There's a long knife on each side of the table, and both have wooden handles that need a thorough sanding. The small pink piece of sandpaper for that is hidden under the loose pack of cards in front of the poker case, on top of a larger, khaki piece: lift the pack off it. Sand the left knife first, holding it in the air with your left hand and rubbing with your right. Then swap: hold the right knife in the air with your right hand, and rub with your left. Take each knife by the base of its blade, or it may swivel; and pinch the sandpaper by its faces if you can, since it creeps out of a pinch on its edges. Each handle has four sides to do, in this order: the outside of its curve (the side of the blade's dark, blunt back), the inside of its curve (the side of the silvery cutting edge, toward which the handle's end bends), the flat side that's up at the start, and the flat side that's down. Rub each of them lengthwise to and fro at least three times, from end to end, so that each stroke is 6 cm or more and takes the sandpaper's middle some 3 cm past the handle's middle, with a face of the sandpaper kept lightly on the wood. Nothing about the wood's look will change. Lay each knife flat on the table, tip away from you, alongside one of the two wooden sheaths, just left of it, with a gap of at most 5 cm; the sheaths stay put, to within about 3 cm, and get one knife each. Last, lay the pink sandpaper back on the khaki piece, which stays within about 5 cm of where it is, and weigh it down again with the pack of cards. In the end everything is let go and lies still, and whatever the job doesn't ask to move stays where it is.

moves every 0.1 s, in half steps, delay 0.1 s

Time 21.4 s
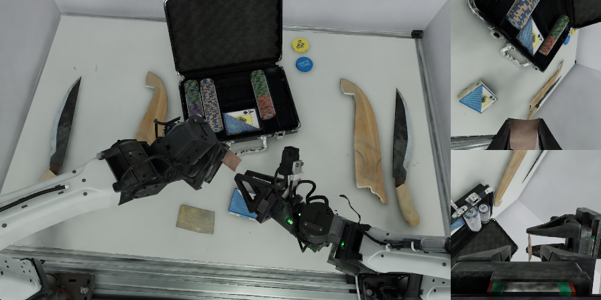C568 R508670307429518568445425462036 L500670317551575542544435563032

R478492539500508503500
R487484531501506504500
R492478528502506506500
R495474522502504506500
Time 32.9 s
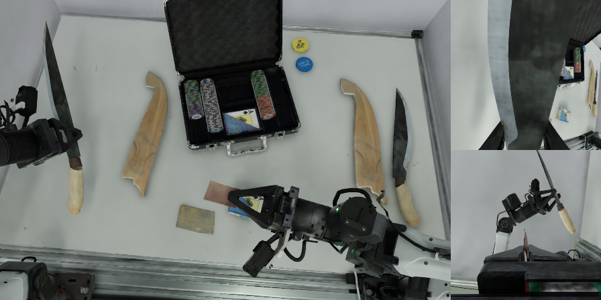C568 R503641288404494529496600506004 L428662325549571550578439511042

L689342509527538392490
L688342498522546391490
L680360486508554400490
L677384478498560406490
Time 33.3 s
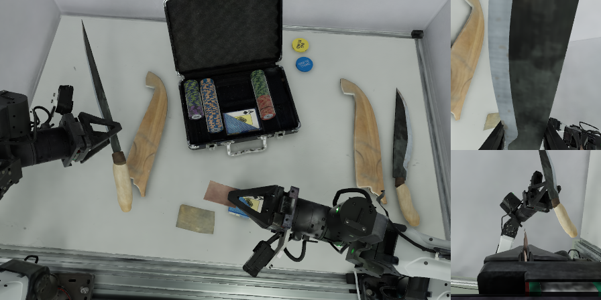C568 R503641288404494529496600506004 L453655324580545540546411508042

L662410473486564421490
L649424467482564432490
L634428467484562443490
L621432467485560450490
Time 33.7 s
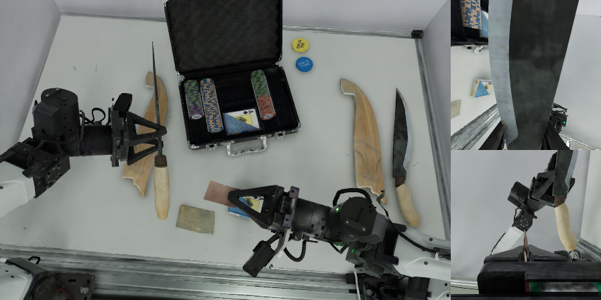C568 R503641288404494529496600506004 L475661321595528511525407526042

L606424474493556457490
L597412482500552459490
L585400487508546460490
L575400487513542463490
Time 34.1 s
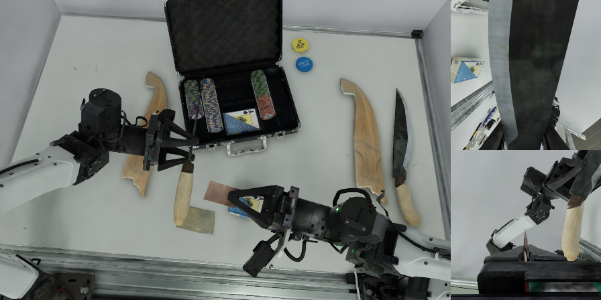C568 R503641288404494529496600506004 L489666318597519488523412543042

L561410489514536467490
L551422489514530473490
L535424489518524475490
L525422490522518477490
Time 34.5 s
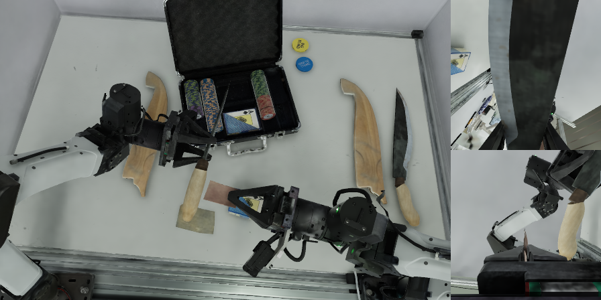C568 R503641288404494529496600506004 L495666318596514478523415548042

L516416492526516476490
L518412493529514476490
L516414494529514476490
L516414494529514476490
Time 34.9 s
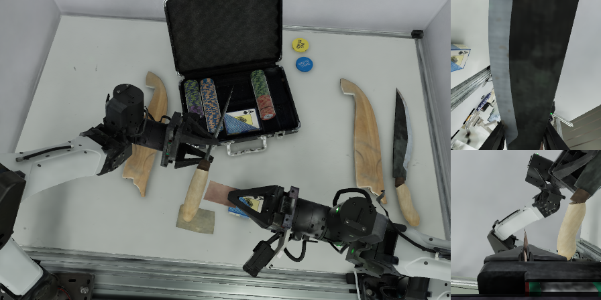C568 R503641288404494529496600506004 L495666317596513476524416549042

L512422495529512476490
L509440495525508480490
L503462495518504488490
L502476499512500493490
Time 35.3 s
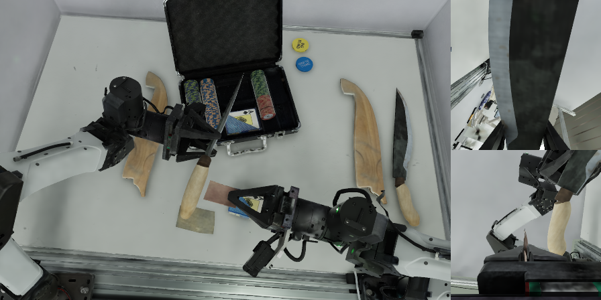C568 R503641288404494529496600506004 L497658317596507472519410539042

L500484503507498496490
L500486503506496498490
L500488503506496498490
L500490503
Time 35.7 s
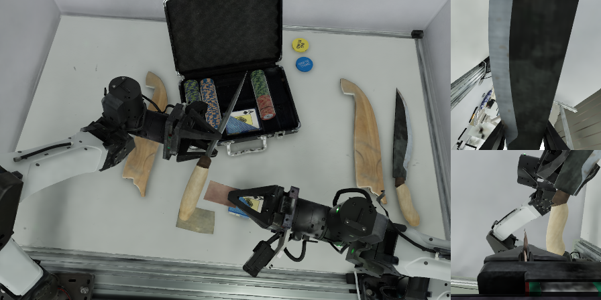C568 R503641288404494529496600506004 L497657316595507471518409538042

L499494506
L501500504
L501504504
L501504504
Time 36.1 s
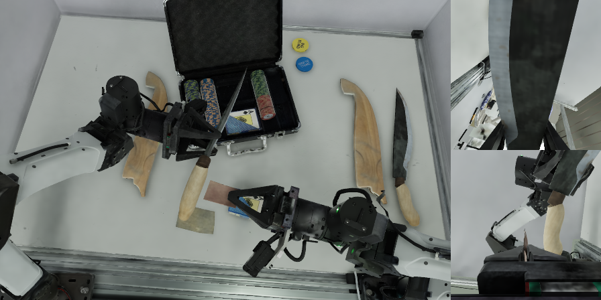C568 R503641288404494529496600506004 L497655317596506472517408536042

L500504503
L501504502
hold
hold
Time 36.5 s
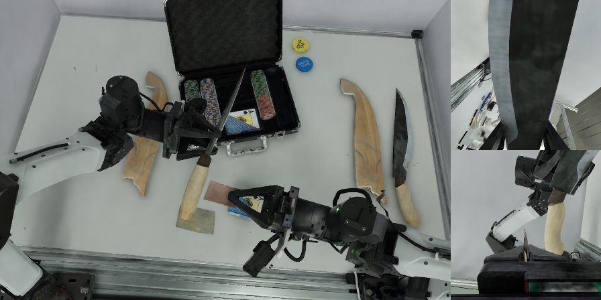C568 R503641288404494529496600506004 L497655317596507473516408536042

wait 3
R466510515500500497497
R432518528499502496497
R428524529
R443524522
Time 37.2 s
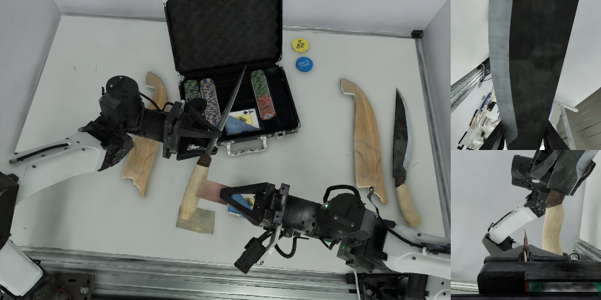C568 R495644290404497528499600505004 L497655317596507473516408536042

R478506511
R492490509505504506497
R496484508504504507497
R496486508504504505497
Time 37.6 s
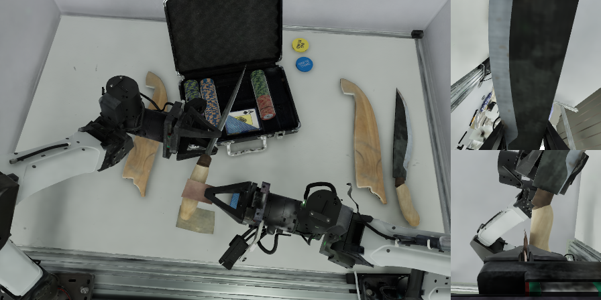C568 R493646291404497528498600505004 L497656317596507473516408536042

R496492508
R495496507
R497498505
R498502504
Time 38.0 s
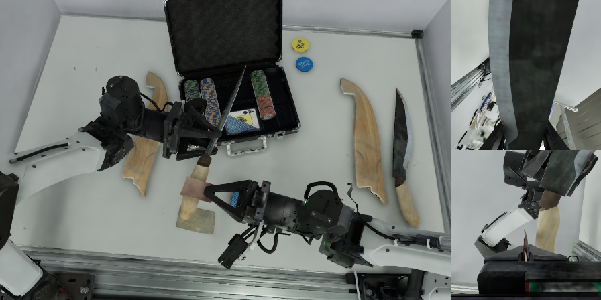C568 R492645291404496528497600506004 L497656317596507473517408536042

R500502503
hold
hold
hold
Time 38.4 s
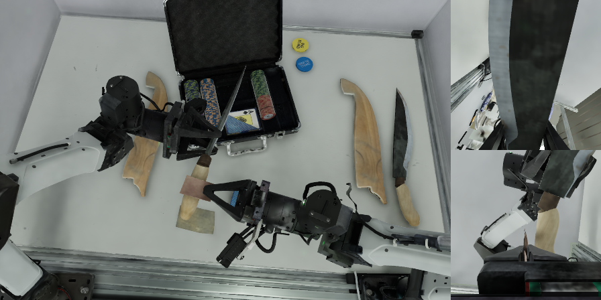C568 R492645292405496529497600506004 L497656317596507473517408536042

hold
R500506500499500498497
R498512501498500494497
R498514501498500494497
R498518501496500493497
R498528501494500489497
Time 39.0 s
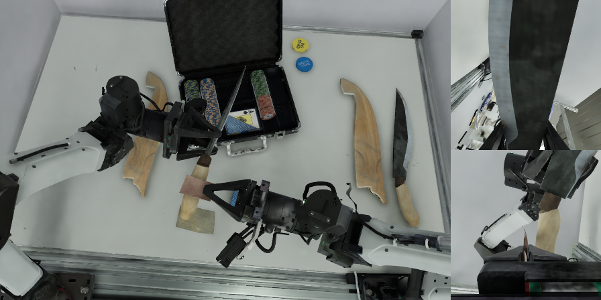C568 R492645292405496529497600506004 L497656317596507473517408536042

R498528501494500489497
R498532501494500487497
R500536503493500485497
R501534502494500487497
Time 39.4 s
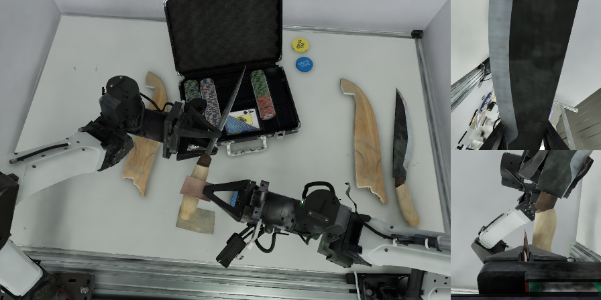C568 R492646292404498529500600505004 L497656317596507473517408536042

R501534502494500487497
R501534502493500485497
R501534502493500485497
R501534502494500487497
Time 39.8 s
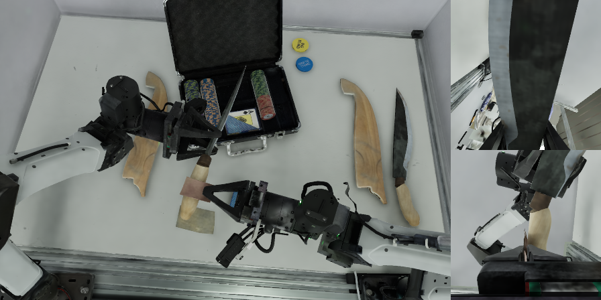C568 R492647292404500529502600504004 L497656317596507473516408536042

R503534500494500487497
R503534500494500487497
R503534500493500488497
R500500500500500500497
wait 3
R493510457499472496497
R484520415496444493497
R486524408497440490497
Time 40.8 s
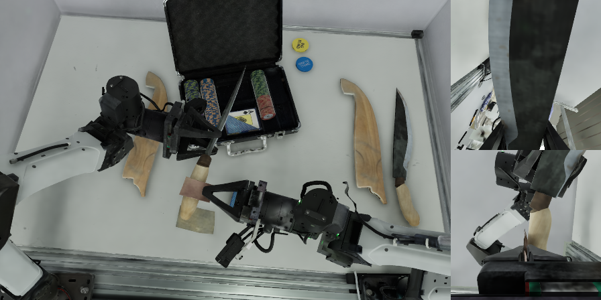C568 R491647289403501524502600504004 L497656317596507473517408536042

R491526417495446488497
R503514497498498494497
R515502568500544500497
R524500602498566501497
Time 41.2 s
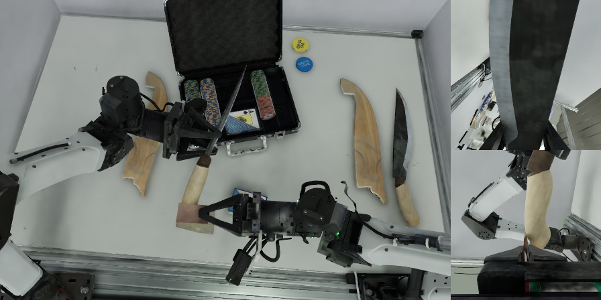C568 R490649283401502511503600504004 L497656317596507473517408536042

R534504617499578498497
R540510607497572497497
R542516595496564495497
R537514570496550495497
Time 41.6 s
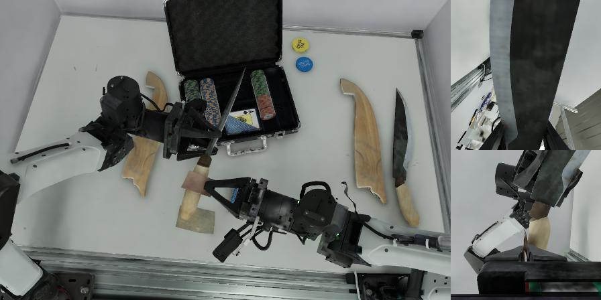C568 R494648297409502542504600504004 L497656317596507473517409537042

R532512554496538495497 L499496498
R501512492497494497497 L499496498
R471512436497454497497 L499496498
R463512406497434497497 L499496498
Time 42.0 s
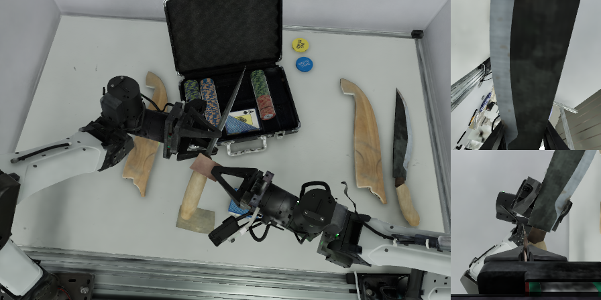C568 R495648300413502549504600504004 L497656317596507473517409537042

R463510393497426497497 L499496498
R473516398496432495497
R482522406495436491497
R490524422495448491497
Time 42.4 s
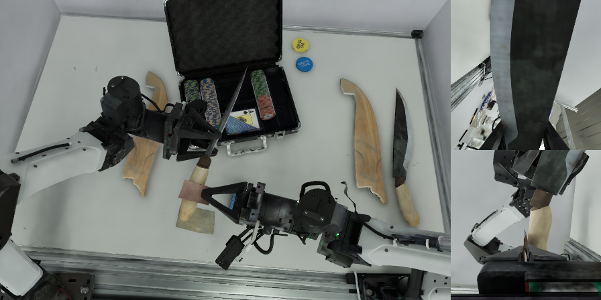C568 R490648288402502521503600505004 L497656316596507472517408536042

R495524437495458491497
R506512508496504495497
R516500570498544501497
R526500600498564501497
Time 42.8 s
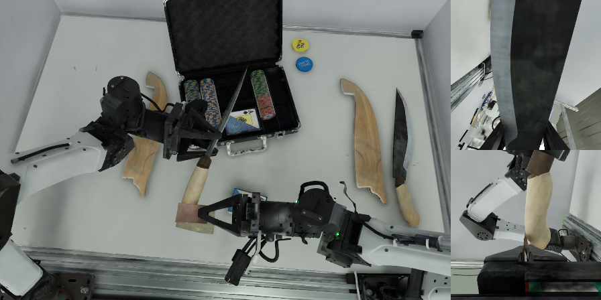C568 R490649284401503512504600504004 L497656317596507472517408536042

R535504614497576500497
R540510605497570497497
R544514594496564495497
R539514572496550495497 L499498496
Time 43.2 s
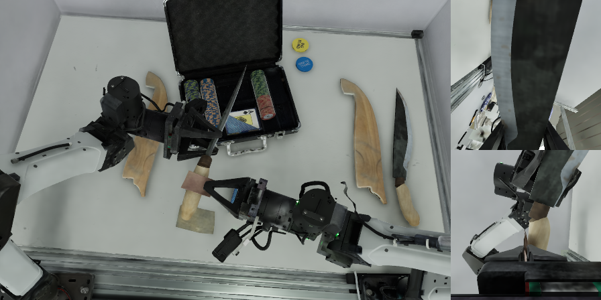C568 R493648297409502542505600504004 L497656317596507473517408536042

R533512556497538497497 L499498496
R502512493497494497497 L499498496
R473514436497454497497 L497498497
R465514407496436495497 L497498497
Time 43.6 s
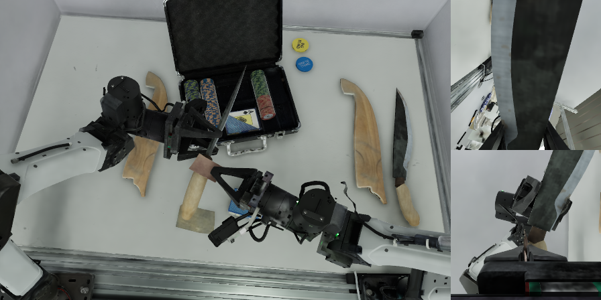C568 R495648300412503548505600504004 L497656317596507473517408537042

R466512393497426497497
R476518398495432494497
R483524405494436492497
R492526424492450491497
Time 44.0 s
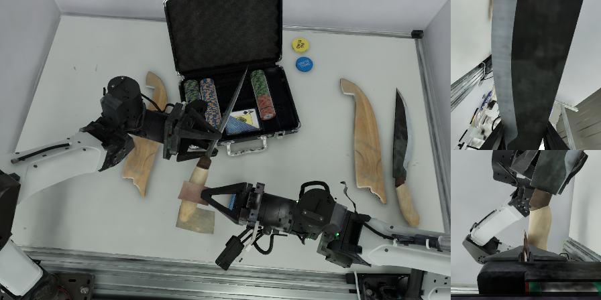C568 R490649288402503521504600504004 L497656316596507472517408536042

R496526439492460491497
R506514508496504495497
R516502570498544501497
R528502599498564501497
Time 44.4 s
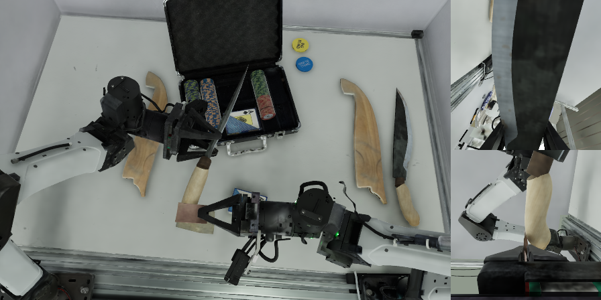C568 R490649284401504512505600504004 L497656317596507472517408536042

R538504614499574498497
R541510603497570497497
R544514594496564495497
R539514572497550497497
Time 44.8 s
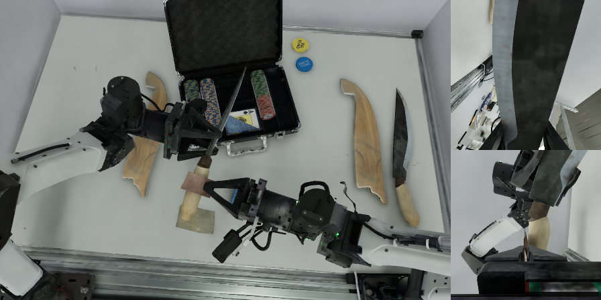C568 R493648297409503542505600504004 L498656317596507473517408536042

R533512556497540497497
R502514493497494497497
R475516438496456495497
R466518409496436495497
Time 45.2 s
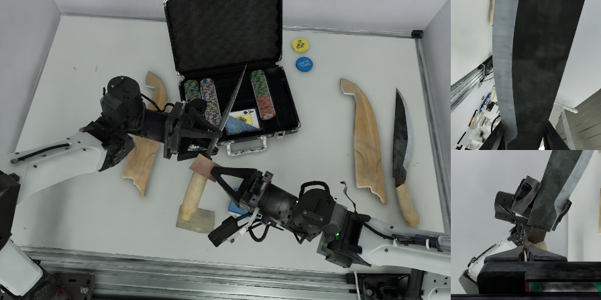C568 R495648300413503548505600504004 L497656317596507473517408537042

R466516393496426495497
R476522398494432492497
R483530405492436491497
R492530424491450489497
